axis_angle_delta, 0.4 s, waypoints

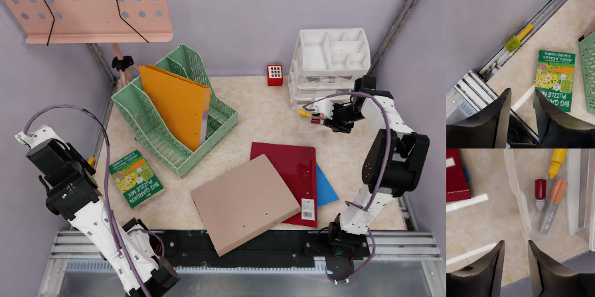R 399 -348 106, 35 34 -88, 93 -23 28, 33. L 139 440 288, 58 57 -58, 70 -71 0, 30. Camera -169 13 937, 50 4 -87, 1 -100 -4

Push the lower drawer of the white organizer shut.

right position: -3.1 -3.3 -4.2; rotation: 0.15 -0.99 0.01 7.0; gripper: 3.3
left position: 0.0 0.0 0.0; rotation: -0.52 -0.50 -0.69 0.1; gripper: 3.0
